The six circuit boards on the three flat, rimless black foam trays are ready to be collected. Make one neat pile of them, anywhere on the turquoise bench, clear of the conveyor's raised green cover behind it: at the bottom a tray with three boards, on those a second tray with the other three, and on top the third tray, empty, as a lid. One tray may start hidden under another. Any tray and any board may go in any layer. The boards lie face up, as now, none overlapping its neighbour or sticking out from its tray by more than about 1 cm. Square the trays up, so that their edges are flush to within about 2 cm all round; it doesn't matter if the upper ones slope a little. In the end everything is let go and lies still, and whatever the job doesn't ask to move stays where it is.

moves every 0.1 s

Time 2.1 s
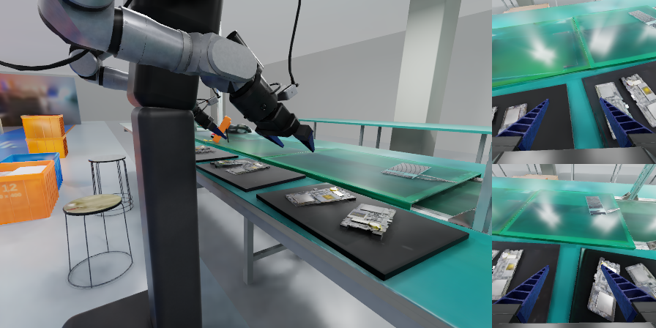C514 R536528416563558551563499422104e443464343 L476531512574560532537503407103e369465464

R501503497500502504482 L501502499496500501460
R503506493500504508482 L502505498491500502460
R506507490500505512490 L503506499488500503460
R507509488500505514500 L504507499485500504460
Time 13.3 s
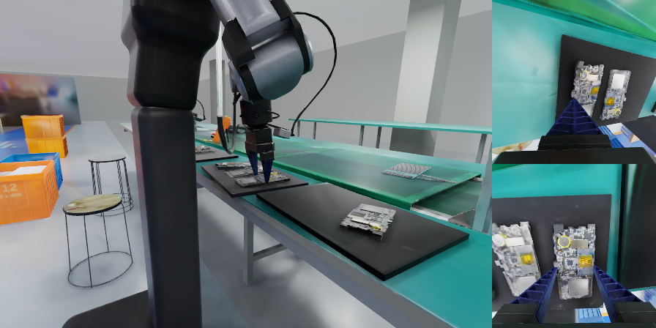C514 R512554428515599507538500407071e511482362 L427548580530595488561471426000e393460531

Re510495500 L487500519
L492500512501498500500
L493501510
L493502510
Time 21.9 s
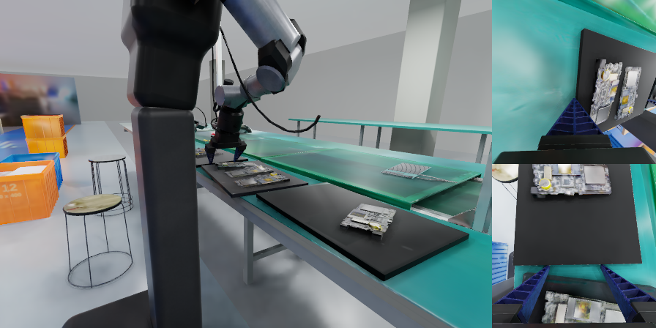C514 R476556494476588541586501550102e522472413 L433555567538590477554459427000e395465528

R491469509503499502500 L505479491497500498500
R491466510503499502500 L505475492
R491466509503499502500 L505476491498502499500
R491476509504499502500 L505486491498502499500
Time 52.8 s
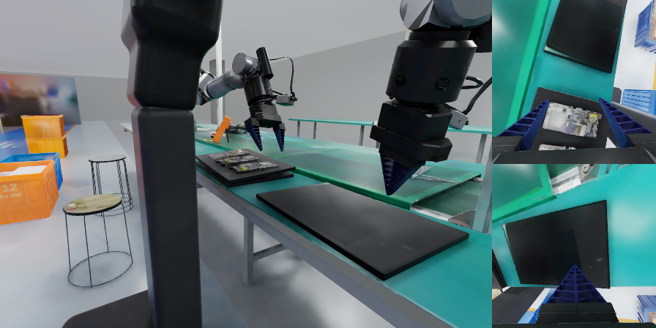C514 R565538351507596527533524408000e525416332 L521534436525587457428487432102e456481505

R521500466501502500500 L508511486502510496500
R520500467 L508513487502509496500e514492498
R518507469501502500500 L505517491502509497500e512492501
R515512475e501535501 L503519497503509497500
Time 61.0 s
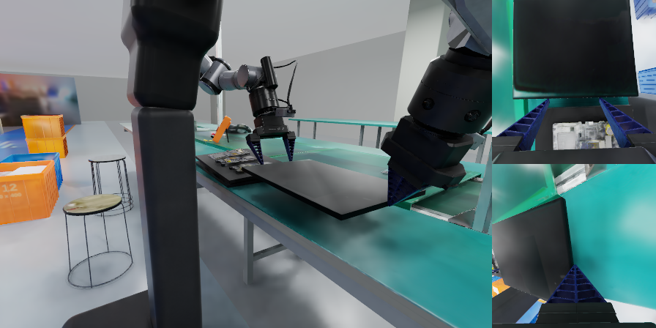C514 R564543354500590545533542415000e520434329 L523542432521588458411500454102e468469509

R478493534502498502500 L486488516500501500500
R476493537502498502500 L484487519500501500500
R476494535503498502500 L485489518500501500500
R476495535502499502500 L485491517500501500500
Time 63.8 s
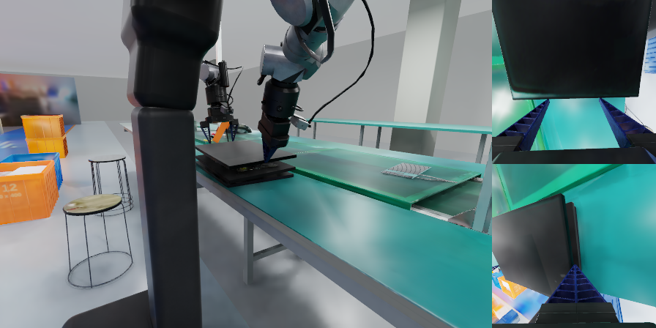C514 R515542433493590544535544417000e524456342 L474539511513598483411504454102e415438547

R492505514503499501500 L501509495498501499500
R494505510 L503509492
R495503508 L504507490
R497501506 L503504493
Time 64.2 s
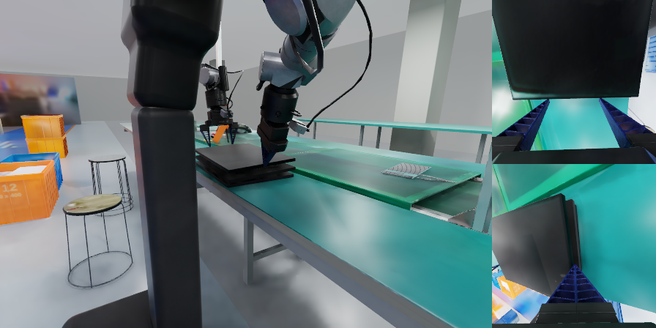C514 R515545434493589544535544417000e524459343 L473542512513598484411504454102e415439547

R498500503 L501502495
R499499500 L499500499
R501499496 L497500502
R503496494 L496497505e492497499
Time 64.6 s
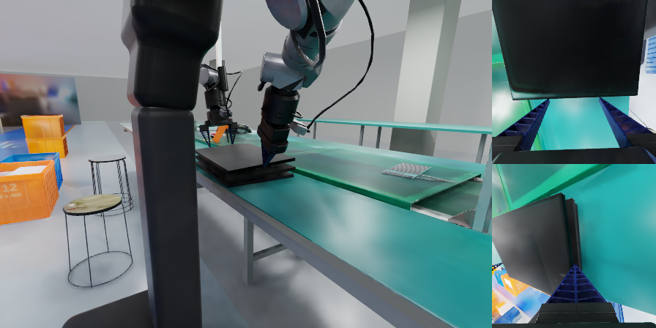C514 R515545433492588546535546418000e524457341 L473542512514597481411504455102e413438547

R504494492 L495494508e492495500
R503483493 L495484508
R501473493 L496474505
R501481497 L500482502
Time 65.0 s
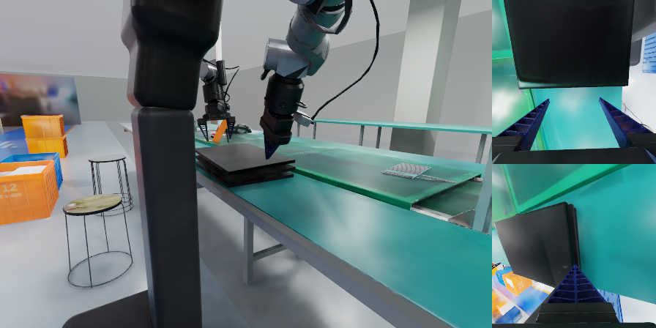C514 R516538430492588547535546418000e525450338 L471535514514597481411504454102e410432547

R500495500 L502495501
hold
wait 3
R501487498500500500540 L498488503
R502475496500500500540 L497475505
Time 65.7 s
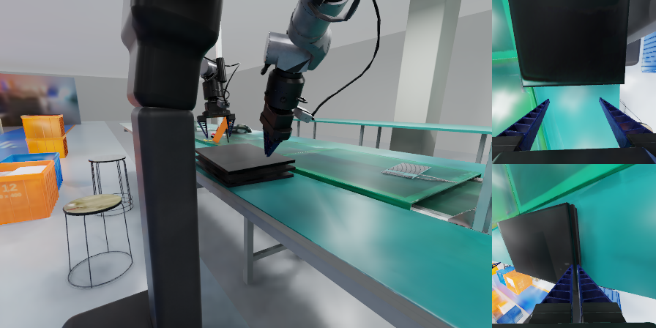C514 R516534429491588546534546418020e526446337 L470531515514597480411503455102e409429547

R505468495500499499540 L498468508
R505467493500499500540 L497468507
R505472494500500500540 L497473507
R505478496501500499540 L498479506
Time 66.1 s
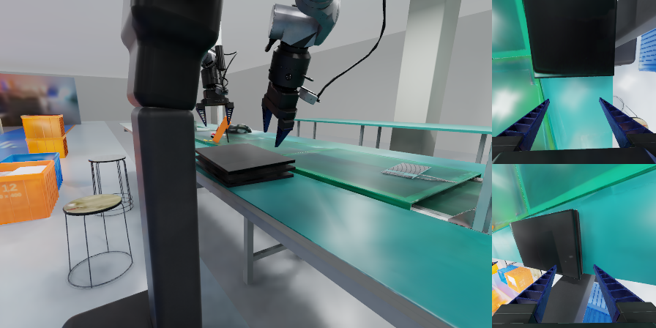C514 R518522426491588546534546418081e528435335 L469519518514597481411504455102e406419546

R502488499501500499528 L499489504
R501497500500500499514 L501496502
hold
hold
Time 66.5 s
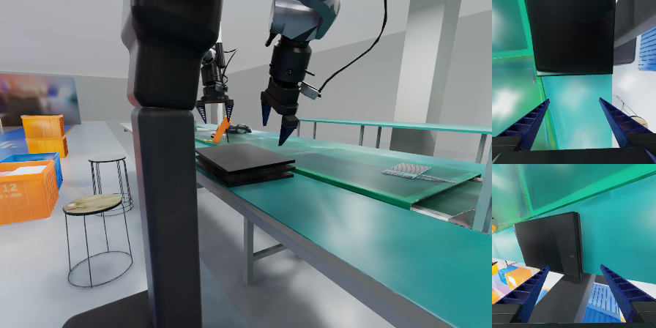C514 R519520426492588546535546418102e528432334 L469517518514597481411504455102e405416545

hold
hold
hold
hold
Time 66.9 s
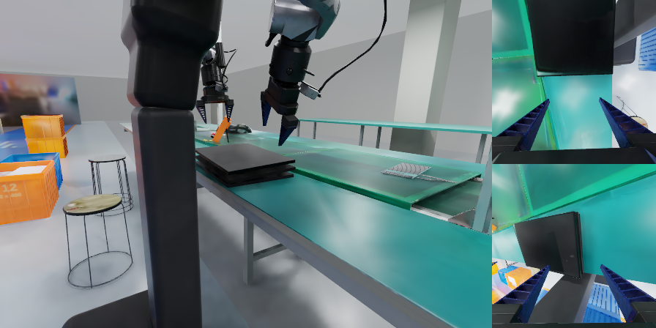C514 R519520426492588546535546418102e528432334 L469517518514597481411504455102e405416545

hold
hold
hold
hold
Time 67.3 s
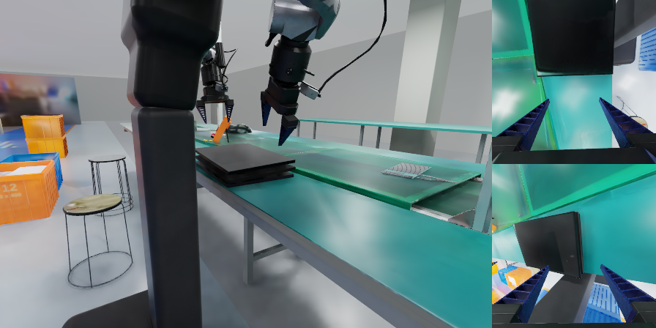C514 R519520426492588546535546418102e528432334 L469517518514597481411504455102e405416545

hold
hold
hold
hold
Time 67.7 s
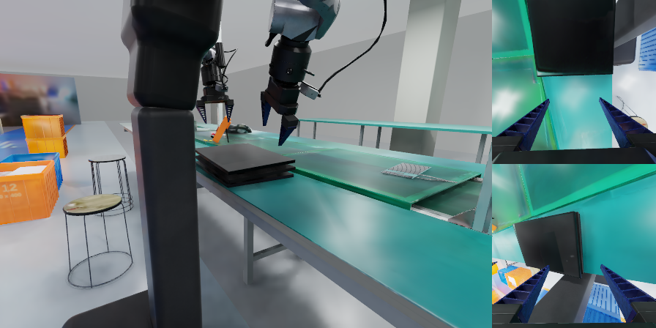C514 R519520426492588546535546418102e528432334 L469517518514597481411504455102e405416545

done
